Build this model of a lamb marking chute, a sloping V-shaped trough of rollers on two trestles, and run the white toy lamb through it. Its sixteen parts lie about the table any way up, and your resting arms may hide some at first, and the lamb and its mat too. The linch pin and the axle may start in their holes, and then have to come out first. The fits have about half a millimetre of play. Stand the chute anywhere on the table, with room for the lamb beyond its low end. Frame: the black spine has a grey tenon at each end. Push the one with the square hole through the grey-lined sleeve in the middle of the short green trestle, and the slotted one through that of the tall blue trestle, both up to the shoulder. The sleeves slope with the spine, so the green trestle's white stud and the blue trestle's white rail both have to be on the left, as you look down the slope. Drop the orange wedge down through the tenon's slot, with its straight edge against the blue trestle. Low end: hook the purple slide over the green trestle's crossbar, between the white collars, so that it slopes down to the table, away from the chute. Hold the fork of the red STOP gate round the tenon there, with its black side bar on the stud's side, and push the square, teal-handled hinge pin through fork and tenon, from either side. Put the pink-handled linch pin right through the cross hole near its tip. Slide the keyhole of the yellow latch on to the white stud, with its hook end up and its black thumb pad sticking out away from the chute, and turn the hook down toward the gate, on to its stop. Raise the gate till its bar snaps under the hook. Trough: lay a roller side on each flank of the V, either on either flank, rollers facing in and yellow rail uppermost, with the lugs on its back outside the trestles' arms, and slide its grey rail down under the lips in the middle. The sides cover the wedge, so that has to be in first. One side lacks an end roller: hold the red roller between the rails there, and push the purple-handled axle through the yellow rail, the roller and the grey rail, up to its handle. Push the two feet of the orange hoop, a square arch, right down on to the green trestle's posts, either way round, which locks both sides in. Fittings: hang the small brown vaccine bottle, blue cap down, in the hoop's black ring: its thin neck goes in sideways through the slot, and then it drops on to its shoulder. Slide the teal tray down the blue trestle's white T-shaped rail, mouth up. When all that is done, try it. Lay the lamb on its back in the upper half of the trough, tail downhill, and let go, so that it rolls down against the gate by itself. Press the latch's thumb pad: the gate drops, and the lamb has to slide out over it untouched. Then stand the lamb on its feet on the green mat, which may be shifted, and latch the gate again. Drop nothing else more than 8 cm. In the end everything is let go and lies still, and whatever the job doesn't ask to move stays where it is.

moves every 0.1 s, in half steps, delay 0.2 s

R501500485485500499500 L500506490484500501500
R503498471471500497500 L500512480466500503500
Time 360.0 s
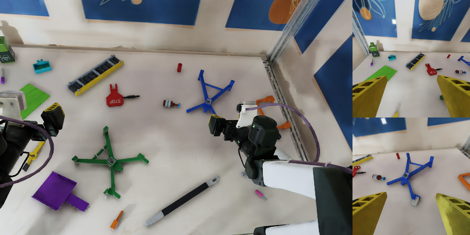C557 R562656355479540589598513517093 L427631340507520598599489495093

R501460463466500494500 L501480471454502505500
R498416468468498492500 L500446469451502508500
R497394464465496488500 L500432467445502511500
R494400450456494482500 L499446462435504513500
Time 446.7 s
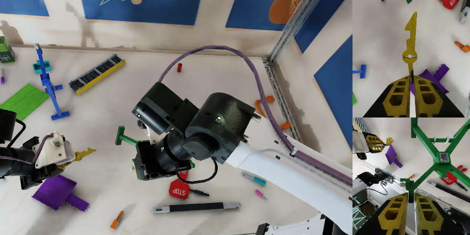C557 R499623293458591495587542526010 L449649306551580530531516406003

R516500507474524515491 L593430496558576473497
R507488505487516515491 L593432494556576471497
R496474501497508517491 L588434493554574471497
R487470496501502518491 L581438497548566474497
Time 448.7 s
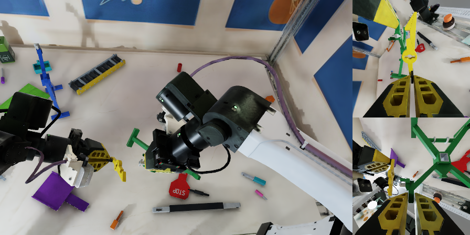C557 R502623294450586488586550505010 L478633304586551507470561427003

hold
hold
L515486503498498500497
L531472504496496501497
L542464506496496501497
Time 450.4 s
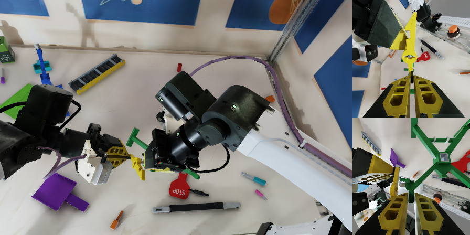C557 R502623295450586488586550505010 L489626303587548503468562429003

L495510507497494505497
L497510505499496504497
R499500494 L496508503
R499500494 L496508503
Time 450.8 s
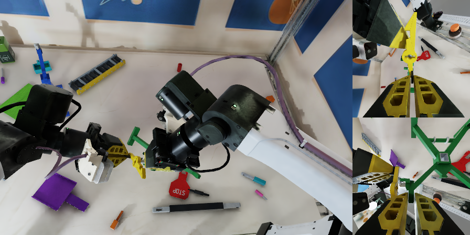C557 R502623295451586489587550505010 L489626304587550504468562428003

R499500496 L498506500
R499500496 L498506500
R499500496 L498504500
R499500496 L498504500
R499500496
R499500496
R499500496
R499500496
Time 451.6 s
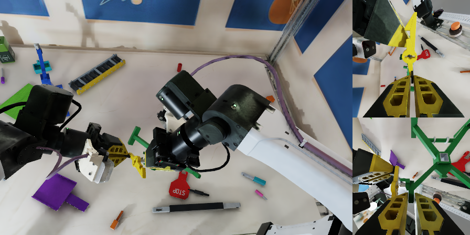C557 R503623296451586489587550505010 L488627304586551505468561428003

R499500496
R499500496
R499500496
R499500496
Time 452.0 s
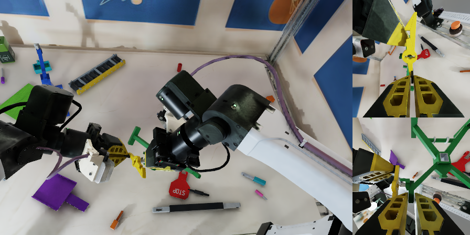C557 R503623295451586489587550504010 L488628304586551506468561427003

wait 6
L500498502
L501498506
L503498507499500496497
L503496507
L504494509
L504494509503500493497
L504496509503500495497
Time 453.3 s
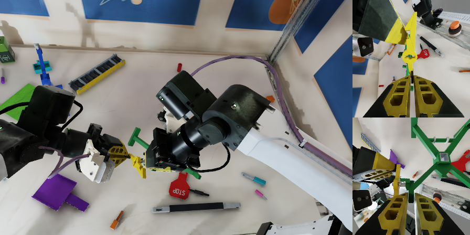C557 R503623295451586488587550504010 L488629305586552504468560427003

L504496509505500495497
L504494511506502497497
L506494509507502497497
L508490509507502497497
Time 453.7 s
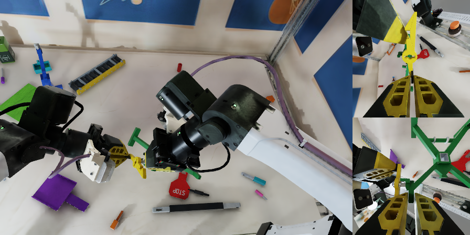C557 R503623295451586488587550504010 L489629305586551504468560427003

R497498505 L509484504507502497497
R497498505 L509486502505500495497
R497498505 L507486503503500495497
R497498505 L505488505501498496497
R497498505 L503488507499496496497
R497498505 L502490510499496494497
R497498505 L502490512499496494497
R497498505 L506488509
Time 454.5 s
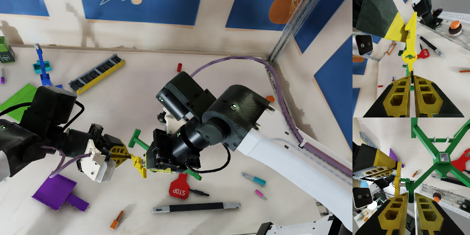C557 R503623294452587488587549504010 L489630305586551504468559426003

R497498505 L508488509503500495497
R497498505 L509488506505500495497
R497498505 L509488504509502496497
R497498505 L507490505509502496497
R497498505 L505492505511504496497
R499498504 L505492505509502496497
R497498505 L505492507507502497497
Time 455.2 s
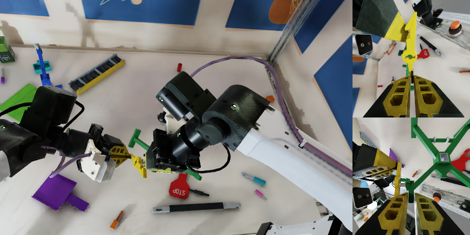C557 R503623294452587488587549504010 L489630305586551504468559426003

R497498505 L507490507506500497497
R497498505 L509486506502498498497
R496498503 L511486504
R496498503 L511484504499498496497
R498498502 L509486504
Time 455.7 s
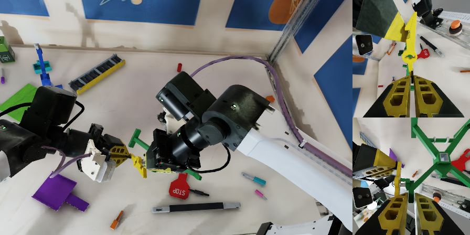C557 R503623295452587488587549504010 L489630305586551504468560426003

R498498502 L505488507501496496497
L509490506503500495497
L511490506507502497497
L513492506507502497497
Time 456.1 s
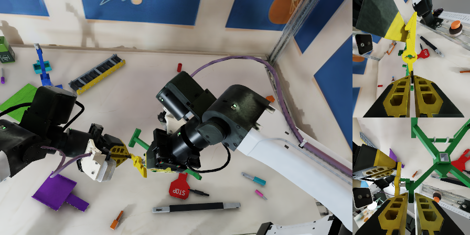C557 R503623295452587488587549504010 L489630305586551504468559426003

L513492506506500497497
L513492506506500497497
L513492506506500497497
L513492506505502495497
L513492504505502495497
L513492504
R496498499 L511492502
R495498497 L510492500
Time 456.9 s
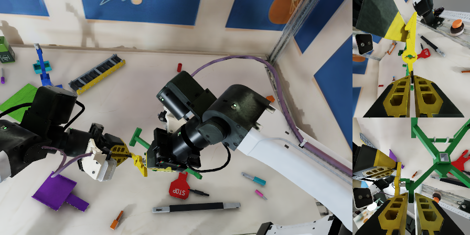C557 R503624295452587489587549504010 L489630306586551505469560427003

R495498497 L510492500
R495498497 L510492500
R495498497 L510492500
R495498497 L510492500
R495498497 L510492498
R495498497 L510492498
R495498497 L510492498
R495498497 L510492498
R495498495 L502494500500500500497
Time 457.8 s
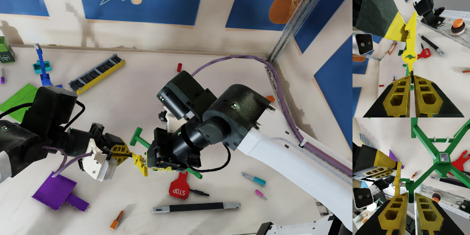C557 R503624296452587489587549504010 L489630306586551505469561427003

R495498495 L496496499
R495498495 L492498500
R495498495 L491494498
R495498497 L491490496
R495498495 L491484496
R495498495 L489480496502500498497
R495498497 L491480496
R497498494 L491480496
R499500494 L493482495
R499500494 L493482495
R499500494 L493482495
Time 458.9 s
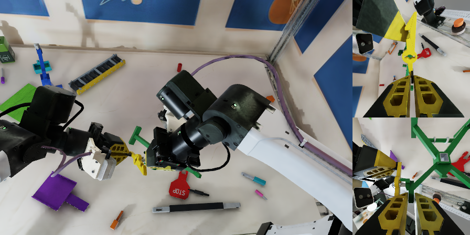C557 R503623296451587490587549504010 L489630306586551506469561427003

R499500494 L493482495
R501500496 L495482495
R504502497 L500484498
R506504499 L502486500
R508504498 L502488500
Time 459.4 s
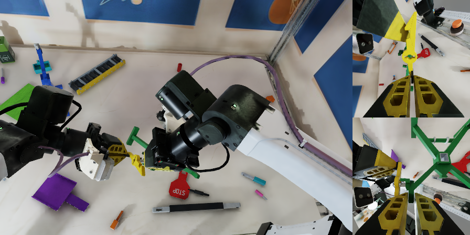C557 R502623295450586489586551505010 L488629306586551506469560426003

R508504500 L502490502
R508504500 L502490502
R508504500 L504490499
R508504500 L504490499
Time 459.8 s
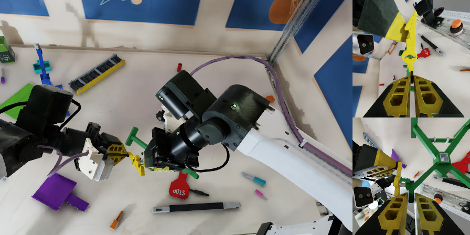C557 R502623295449585488586551505010 L488629306586551506469560427003

R508504500 L502492500
R508504500 L502492502
R508504500 L502492500
R508504500 L504492499
R506506501 L502492500
R506506501 L502494502
R506506501 L502496502
R506506501 L502496502
R506506501
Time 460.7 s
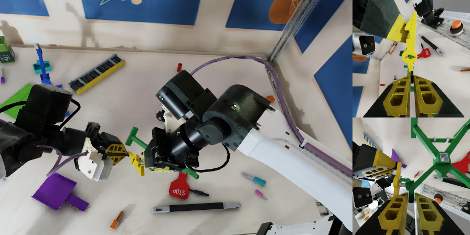C557 R502623295449585488586552505010 L488628306586551506469561427003

R506506501
R506504501
R504504501
R504504501
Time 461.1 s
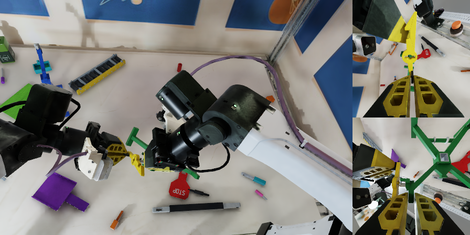C557 R502623295450586488586551505010 L488627306586550505469561427003

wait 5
L502502500
L504502497499498504497
L506502497
L507502495
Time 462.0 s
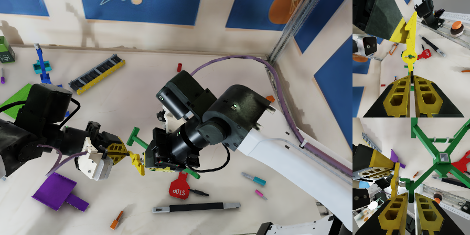C557 R502623295450586489586551505010 L488627306587550506470561427003

L507502495
L507502493
R496498501 L505500495504502501497
R494498501 L504500497508504500497
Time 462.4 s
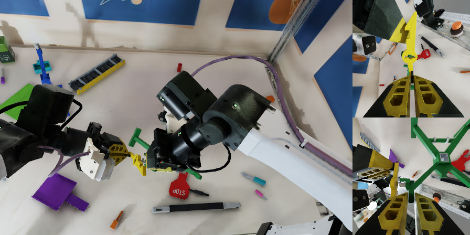C557 R503623295452587488587549504010 L489628305586551506469560426003

R494498501 L504500499506504501497
R494498501 L504500501504504501497
R494498501 L506500501502502502497
R494498501 L508498498500502500497
R494498501 L508498498
R494498501 L507500497498500500497
R494498501 L504502497496498499497
R494498501 L502506498
R494498501 L502506500
R494498501 L502506500498500500497
R494498501 L504504497500502502497
R494498501 L507502497502502502497
R494498501 L509500494504504501497
R494500501 L509498494506506501497
R494498501 L507500497506504501497
R494498501 L508500498506504501497
R494498501 L506502501504502499497
R494498501 L505502505502502500497
R494498501 L505502505500500500497
R494498501 L505502507496498501497
R494498501 L508502500
R496498501 L509504496
R496498501 L510504498500500500497
R496498501 L512504498504502499497
R494498499 L514506497
